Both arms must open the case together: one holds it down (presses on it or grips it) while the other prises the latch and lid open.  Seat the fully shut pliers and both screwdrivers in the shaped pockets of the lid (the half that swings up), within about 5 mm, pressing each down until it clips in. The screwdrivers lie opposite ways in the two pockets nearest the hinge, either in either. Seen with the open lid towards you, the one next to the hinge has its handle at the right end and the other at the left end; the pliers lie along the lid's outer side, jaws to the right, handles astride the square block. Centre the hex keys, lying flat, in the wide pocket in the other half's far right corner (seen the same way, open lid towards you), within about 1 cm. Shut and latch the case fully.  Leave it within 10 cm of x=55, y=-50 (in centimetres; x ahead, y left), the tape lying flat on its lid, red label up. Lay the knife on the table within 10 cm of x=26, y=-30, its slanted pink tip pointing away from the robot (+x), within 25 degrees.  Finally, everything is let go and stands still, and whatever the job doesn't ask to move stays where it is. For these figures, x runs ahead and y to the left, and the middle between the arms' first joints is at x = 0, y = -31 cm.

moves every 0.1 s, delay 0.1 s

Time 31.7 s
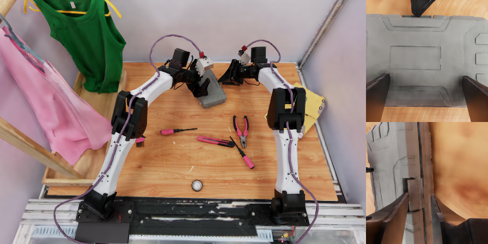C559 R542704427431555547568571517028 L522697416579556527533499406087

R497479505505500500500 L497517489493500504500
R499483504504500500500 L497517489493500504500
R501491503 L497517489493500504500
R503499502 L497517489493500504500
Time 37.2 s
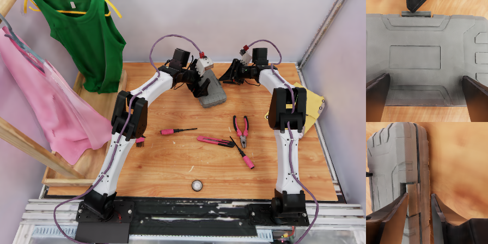C559 R546705430433553553570569519030 L522697415579556527533499406087

R531519506498509490500 L496517489493500504500
R511503502499504494500 L496517489493500504500
R500489494499497498500 L496517489493500504500
R492475487498491502500 L496517489493500504500
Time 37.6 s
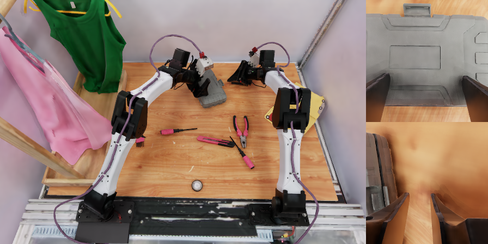C559 R555709433440556557574566513028 L522697415579556527533499406087

R485465487500489503472 L496517489493500504500
R479455488502489503472 L496517489493500504500
R476455493505491503482 L496517489493500504500
R474456496507492502500 L496517489493500504500
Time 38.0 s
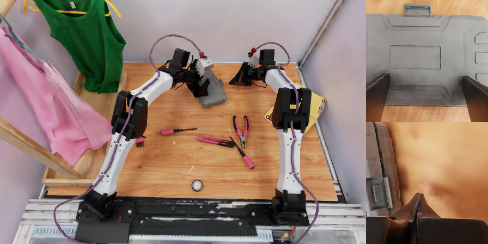C559 R554709429439559552574566512000 L522697415579556527533499406087

R473456498509493502500 L496517489493500504500
R475456498509494502500 L496517489493500504500
R479456499509495501500 L497517489493500504500
R482450503511496501500 L496517489493500504500
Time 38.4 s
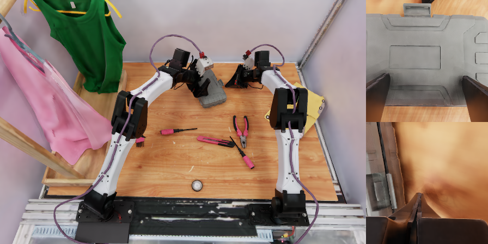C559 R549712426436561547573567512000 L522697415579556527533499406087

R482447505512497501500 L497517489493500504500
R483447505512498501500 L496517489493500504500
R486447506512498501500 L496517489493500504500
R489447508512498501500 L496517489493500504500
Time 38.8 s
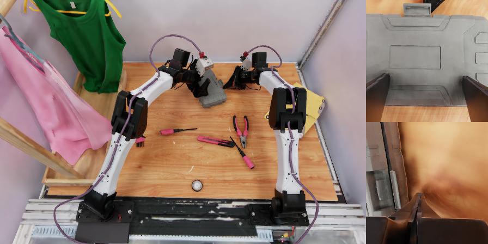C559 R547712425436561547573567514000 L522697415579556527533499406087

R491447510512498501500 L496517489493500504500
R492447510512499501500 L496517489493500504500
R492447510512499501500 L496517489493500504500
R493449509511499501500 L496517489493500504500
R494456508510499501500 L496517489493500504500
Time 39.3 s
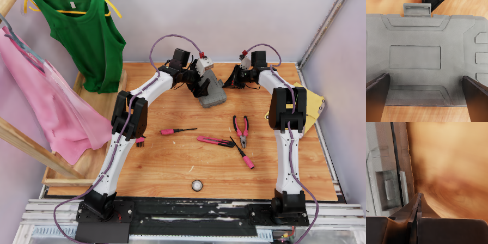C559 R545708426436560548574566516000 L522697415579556527533499406087

R496469506507499501500 L496517489493500504500
R498485503503499501500 L496517489493500504500
R499498501 L496517489493500504500
R500503500 L496517489493500504500
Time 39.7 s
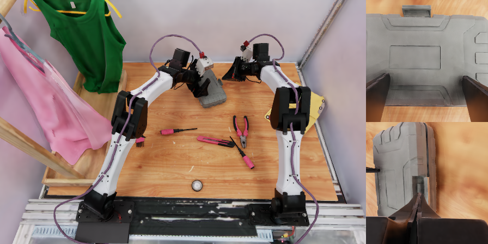C559 R544698428436555553573564522000 L522697415579556527533499406087

R500505499 L496517489493500504500
R500507498 L497517489493500504500
R500510496497499501500 L496517489493500504500
R500510496497500501500 L496517489493500504500
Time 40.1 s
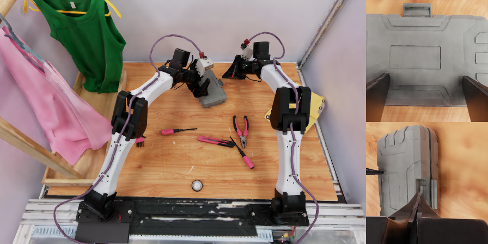C559 R544696429435554554573564523000 L522697415579556527533499406087

R501510497 L496517489493500504500
R501510498 L496517489493500504500
R501510498 L496517489493500504500
R501510498 L497517489493500504500
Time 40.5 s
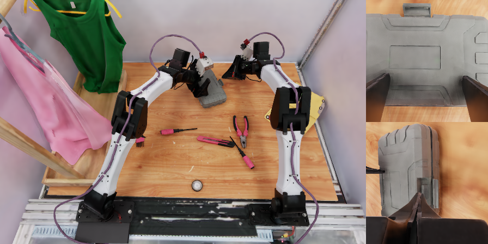C559 R544696428435554553573565523000 L522697415579556527533499406087

R501510498 L497517489493500504500
R501510498 L496517489493500504500
R501508499 L496517489493500504500
R501505500 L496517489493500504500
R501501501 L496517489493500504500
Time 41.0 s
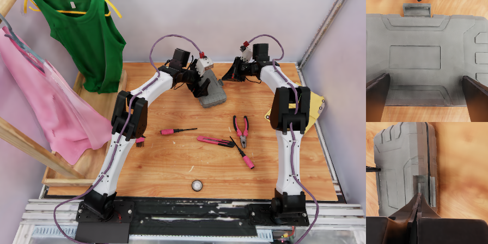C559 R544699427435555552573565521000 L522697415579556527533499406087

R501498502 L496517489493500504500
R501497503 L496517489493500504500
R501497503 L496517489493500504500
R501503504502500500500 L496517489493500504500
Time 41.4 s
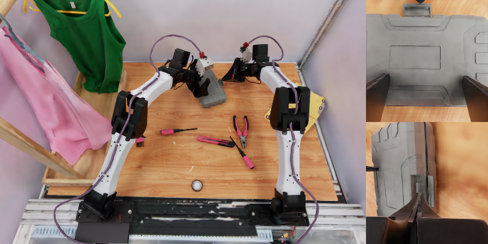C559 R544699427435556552573565521000 L522697415579556527533499406087

R501509505503499500500 L496517489493500504500
R501514504 L496517489493500504500
R500518502 L496517489493500504500
R500517500 L497517489493500504500
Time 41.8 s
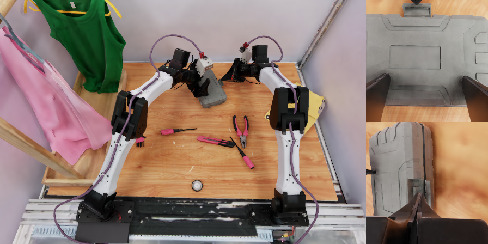C559 R544701428435554553572565523000 L522697415579556527533499406087

R499513499 L496517489493500504500
R500511499500499499500 L496517489493500504500
R499511498 L496517489493500504500
R500511498499500499500 L496517489493500504500
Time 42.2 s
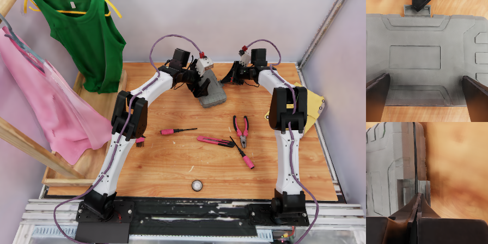C559 R544705428434554552572565523000 L522697415579556527533499406087

R500512497 L496517489493500504500
R501510498 L496517489493500504500
R501509498 L496517489493500504500
R501506499 L496517489493500504500
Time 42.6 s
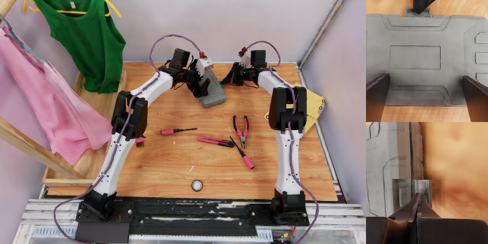C559 R544707428434554552572565523000 L522697415579556527533499406087

R501506499 L496517489493500504500
R502506499 L496517489493500504500
R502506499 L496517489493500504500
R501505499 L496517489493500504500
R501505498 L496517489493500504500
R501505498 L497517489493500504500
R501505498 L496517489493500504500
R501505498 L496517489493500504500
